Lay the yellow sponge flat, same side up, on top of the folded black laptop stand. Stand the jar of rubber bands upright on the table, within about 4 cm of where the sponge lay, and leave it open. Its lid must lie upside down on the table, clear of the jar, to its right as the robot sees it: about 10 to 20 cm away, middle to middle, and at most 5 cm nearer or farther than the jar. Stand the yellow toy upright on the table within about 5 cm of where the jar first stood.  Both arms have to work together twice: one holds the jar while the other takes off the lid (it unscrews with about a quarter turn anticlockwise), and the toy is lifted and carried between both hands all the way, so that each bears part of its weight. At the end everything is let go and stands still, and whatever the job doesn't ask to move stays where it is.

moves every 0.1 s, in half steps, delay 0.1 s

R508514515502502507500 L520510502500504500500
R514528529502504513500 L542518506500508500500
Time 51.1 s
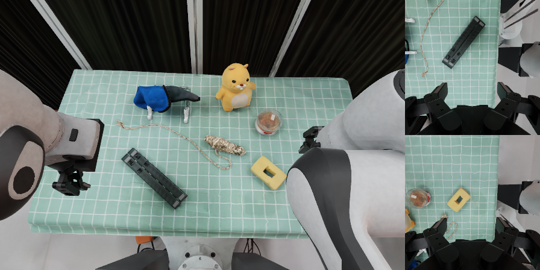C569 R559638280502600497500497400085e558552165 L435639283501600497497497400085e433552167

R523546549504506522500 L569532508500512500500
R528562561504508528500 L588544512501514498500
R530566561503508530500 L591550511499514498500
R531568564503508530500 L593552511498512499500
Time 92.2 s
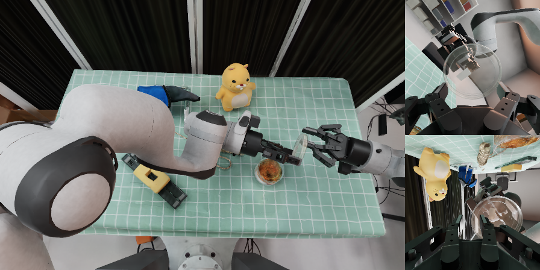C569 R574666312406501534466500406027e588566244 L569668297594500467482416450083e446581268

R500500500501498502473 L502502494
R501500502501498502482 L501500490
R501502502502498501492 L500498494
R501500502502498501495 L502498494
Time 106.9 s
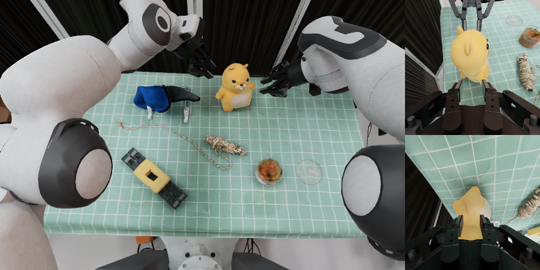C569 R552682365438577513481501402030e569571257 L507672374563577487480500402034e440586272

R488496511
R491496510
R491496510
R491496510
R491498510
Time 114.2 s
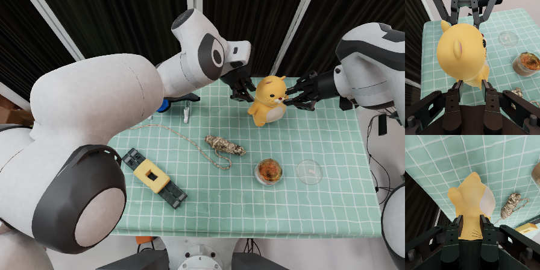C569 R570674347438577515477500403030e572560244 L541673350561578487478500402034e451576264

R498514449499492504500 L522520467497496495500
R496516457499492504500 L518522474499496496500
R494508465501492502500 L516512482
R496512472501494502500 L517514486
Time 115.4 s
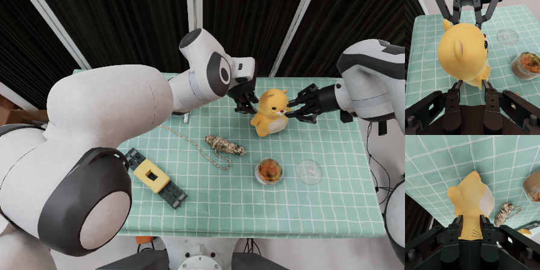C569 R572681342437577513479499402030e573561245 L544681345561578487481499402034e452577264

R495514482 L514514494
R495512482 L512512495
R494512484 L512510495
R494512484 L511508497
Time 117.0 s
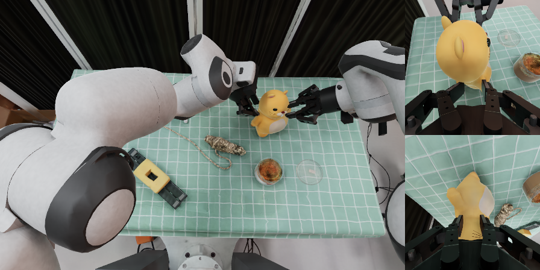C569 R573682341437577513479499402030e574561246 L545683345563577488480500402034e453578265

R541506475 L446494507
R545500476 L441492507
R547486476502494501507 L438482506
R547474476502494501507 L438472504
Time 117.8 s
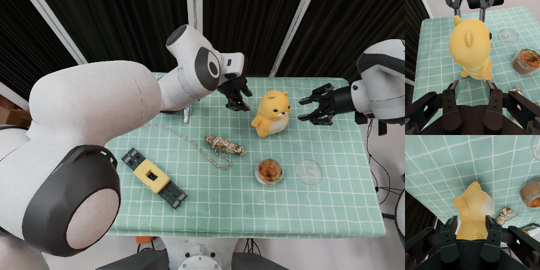C569 R583676341437576515478501402058e576560243 L536674348564576489480502402055e448574262

R543394463498496499527 L435408495495500503530
R527430464496496499518 L447446490494498505521
R513468464494496500509 L460484488492498506512
R506492466494496500500 L468504488492496506500
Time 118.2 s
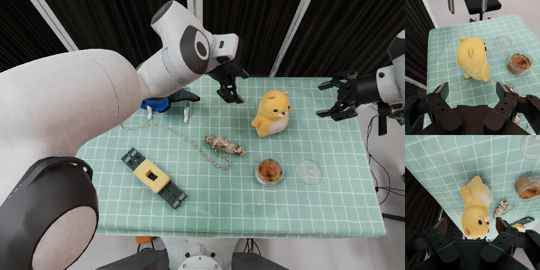C569 R587663340437576516478503402085e576557238 L532662349565576489479504402085e446568257

R506500466494496500500 L471510491492496506500
R506500466494496500500 L471506493492496506500
R507498471496496501500 L473502498494496505500
R506496479 L477498499496498505500
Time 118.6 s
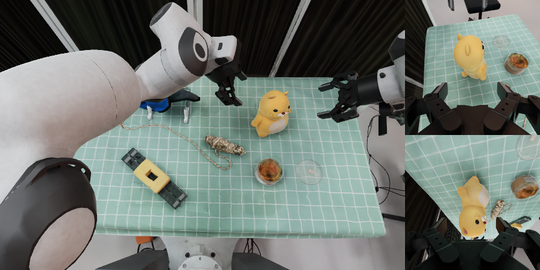C569 R588664338437577513480500402085e576557238 L530663348564576488480501402085e445568257

R504494487 L485496500
R500492492 L492496498
R497494495
R496496499
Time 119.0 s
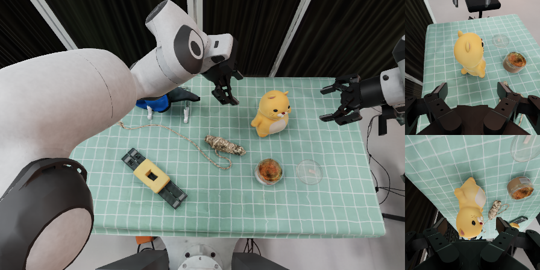C569 R588663336437576512480500402085e576557237 L528662348563577487481500402085e445567257

hold
L502504501
L504502501
L504502501
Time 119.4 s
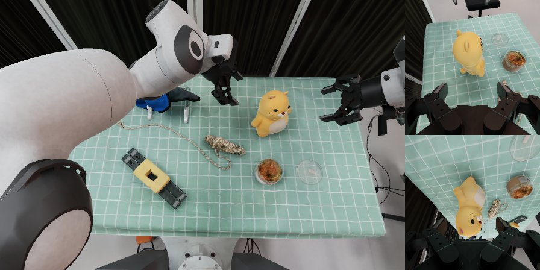C569 R588663336437576513480500402085e576556236 L528663348562577487480500402085e445567256

L504502501
L504502501
L504502501
L503502503
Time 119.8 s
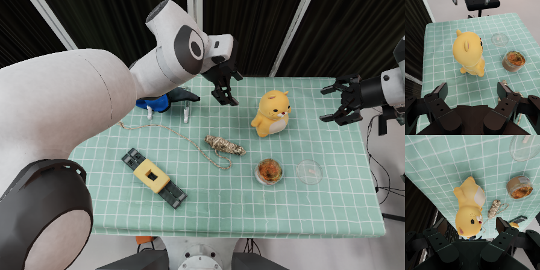C569 R588663336437576512480500402085e576556236 L528663347562577487480500402085e445567256

L503502503
hold
L501502504
L501502504
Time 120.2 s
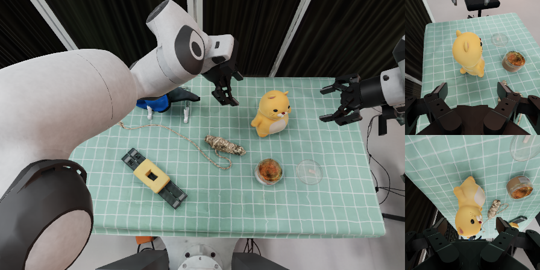C569 R588663336437576512481500402085e576556237 L528663347562577487480500402085e445567256

L501502504
L501502504
L501502504
L501502504
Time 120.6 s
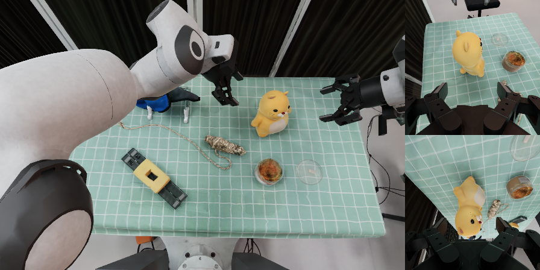C569 R588663336437576512481500402085e576556237 L528663347562577487480500402085e445567256

L501502504
L501500504
L501500504
L501500504
L501500504
L501500504
done
